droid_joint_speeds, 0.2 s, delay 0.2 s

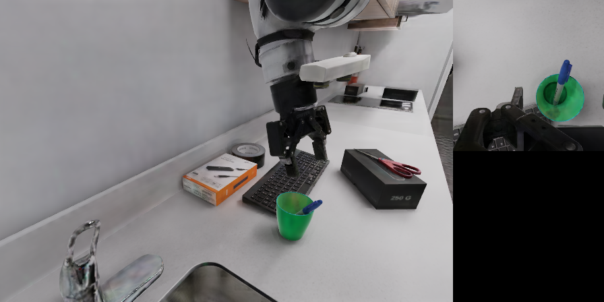R joints -8 15 3 -98 0 94 12, 538 -50 165, -35 6 -93, 28 96 -5, 82. Camera 448 341 374, 53 -74 -42, -82 -58 -1

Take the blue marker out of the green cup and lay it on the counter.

[-0.02, 0.21, -0.01, 0.28, 0.11, -0.25, 0.06, 0.00]
